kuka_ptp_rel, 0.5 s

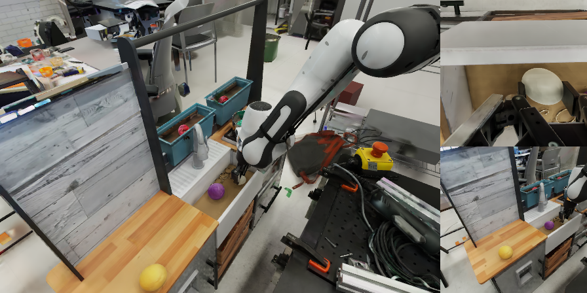R joints -18 71 7 -89 -7 167 -12, 640 -102 -47, 12 6 -99, -6 100 5, 45. Camera 299 471 686, 46 -60 -65, -79 -61 0

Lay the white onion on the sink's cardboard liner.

PTP_REL {A1 0.25, A2 2.76, A3 -0.04, A4 2.99, A5 -0.01, A6 -0.21, A7 -0.03}
GRIP(5.9)
